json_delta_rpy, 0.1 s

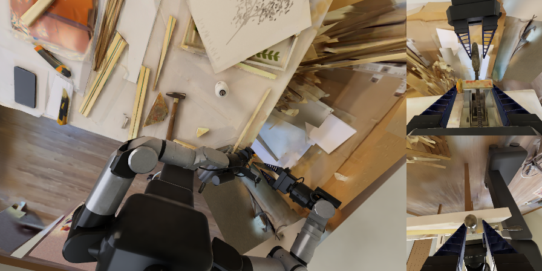R 224 -385 30, -4 62 -78, -100 2 6, 36. L 237 -296 34, -3 -77 -63, -100 4 0, 78. Camera 571 96 769, -38 -17 -91, 39 -92 1

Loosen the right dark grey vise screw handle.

{"right": {"position": {"x": 1.2, "y": 1.1, "z": 0.1}, "rotation": {"roll": -3.5, "pitch": 7.6, "yaw": 1.3}}, "left": {"grip": 0.49}}
